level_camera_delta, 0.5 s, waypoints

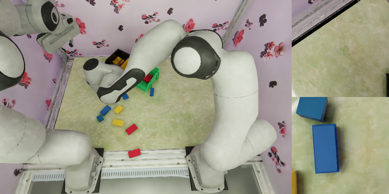R -228 757 440, 0 100 1, -76 0 65, 57. L -399 538 607, 0 100 -1, 54 1 84, 37. Camera 851, 0 86 51, 100 0 0

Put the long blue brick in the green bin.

R502506493498494500499 L500500500500500500501
